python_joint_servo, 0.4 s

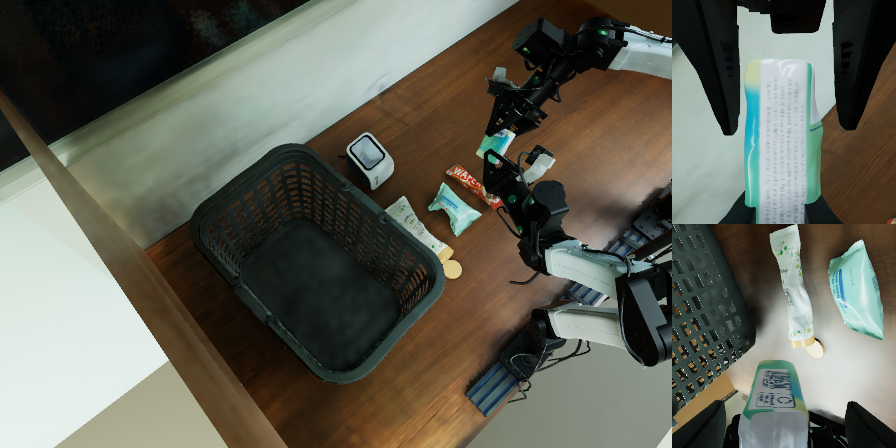R joints 29 115 115 -64 -35 57, 363 70 246, 4 68 -73, -31 -69 -66, 56. L joints -23 69 19 49 1 42, 343 106 224, 92 -39 -3, -31 -68 -66, 17. Camera 121 720 1011, 35 -28 -89, -64 -77 -1
right.servo_j([0.506, 2.002, 2.002, -1.112, -0.608, 0.997])
right.gripper.move(0.056)
left.servo_j([-0.402, 1.209, 0.327, 0.859, 0.011, 0.737])
left.gripper.move(0.017)

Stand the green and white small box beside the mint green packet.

right.servo_j([0.524, 2.001, 2.004, -1.108, -0.594, 1.014])
right.gripper.move(0.055)
left.gripper.move(0.012)
